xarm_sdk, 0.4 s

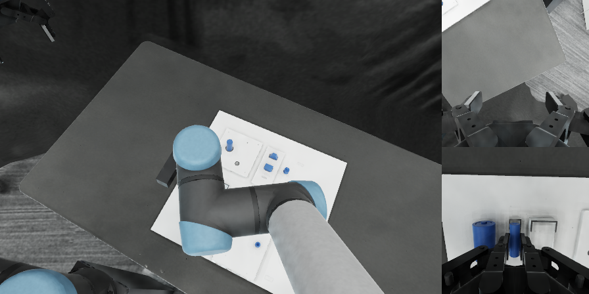R 324 116 48, 0 0 -100, 100 0 0, 14. L 351 469 363, -1 0 -100, -87 50 1, 85. Camera 154 -10 766, 39 19 -90, 44 -90 0
right.set_servo_cartesian([323.7, 116.1, 47.6, -180.0, -0.1, 90.1])
right.set_gripper_position(135)
left.set_servo_cartesian([350.7, 469.4, 362.9, 179.6, -0.1, -119.8])
left.set_gripper_position(847)

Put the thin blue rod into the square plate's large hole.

right.set_servo_cartesian([323.8, 116.2, 41.7, -179.9, -0.1, 89.9])
right.set_gripper_position(0)
left.set_servo_cartesian([350.7, 469.6, 362.8, 179.6, -0.1, -119.8])
left.set_gripper_position(845)
